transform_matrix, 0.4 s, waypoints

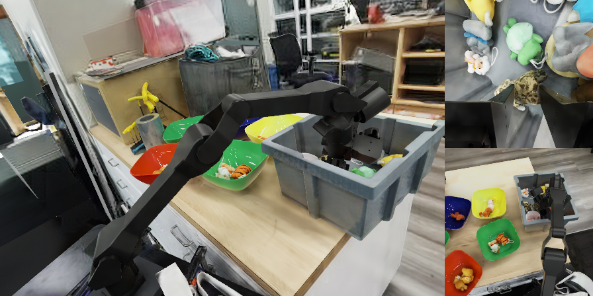R 458 -337 66, 46 6 -88, -89 6 -46, 28. Camera -116 -421 465, 71 53 -47, 49 -84 -21
matrix: -0.025 -0.886 0.464 0.458 -0.996 0.059 0.060 -0.337 -0.080 -0.461 -0.884 0.066; gripper: 0.028

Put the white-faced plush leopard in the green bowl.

matrix: 0.185 -0.876 0.446 0.457 -0.925 -0.308 -0.222 -0.348 0.331 -0.372 -0.867 0.126; gripper: 0.024
